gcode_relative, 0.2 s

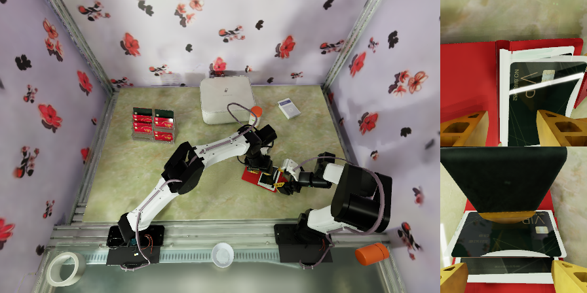R 214 -246 31, 31 74 -60, 92 -39 -1, 65. L 240 -181 29, -18 -39 -90, -33 -84 43, 37. Camera -113 -2 851, 50 -1 -86, -1 -100 0

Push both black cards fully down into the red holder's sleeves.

T1 G91 G1 X0.0 Y0.0 Z0.0 A0.0 B0.0 C0.0 S66.2
T2 G91 G1 X0.2 Y0.2 Z-2.6 A0.0 B0.0 C0.0 S35.9
